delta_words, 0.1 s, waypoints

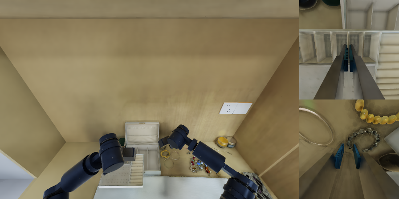R 119 697 492, -19 90 38, -90 0 -43, 20. L -155 624 323, 0 97 26, 100 0 1, 3. Base. Camera 716, 0 52 85, 100 0 0

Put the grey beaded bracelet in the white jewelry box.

R down 2 near 2 tipaway 0 open 1 L right 0 tipaway 1 close 3 B499500500
